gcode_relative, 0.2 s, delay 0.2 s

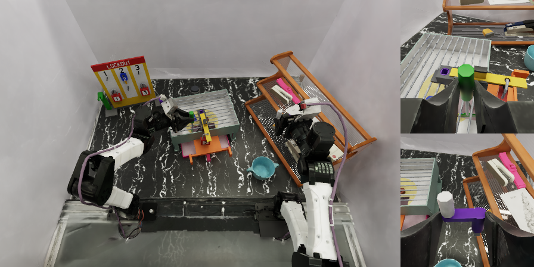R 269 -286 303, 97 18 -16, 18 -98 -1, 57. L 332 60 223, 41 -91 0, -91 -41 0, 18. Camera -192 2 962, 51 2 -86, 1 -100 -2

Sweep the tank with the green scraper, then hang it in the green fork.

T1 G91 G1 X0.0 Y0.0 Z0.0 A0.0 B0.0 C0.0 S16.1
T2 G91 G1 X-0.2 Y-1.4 Z-0.2 A0.0 B0.0 C0.0 S0.0
